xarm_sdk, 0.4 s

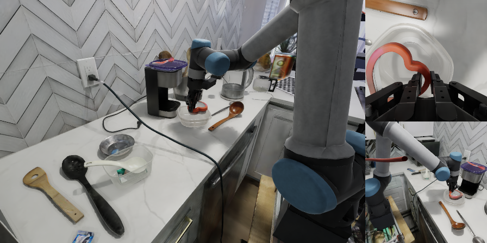R 554 -139 92, 8 1 -100, -7 100 0, 14. Camera 143 507 472, 50 -70 -52, -80 -60 3
arm.set_servo_cartesian([554.4, -139.3, 91.8, 179.8, 4.5, -176.1])
arm.set_gripper_position(143)

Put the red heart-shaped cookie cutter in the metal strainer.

arm.set_servo_cartesian([556.9, -141.0, 103.9, 180.0, 5.1, -176.1])
arm.set_gripper_position(3)
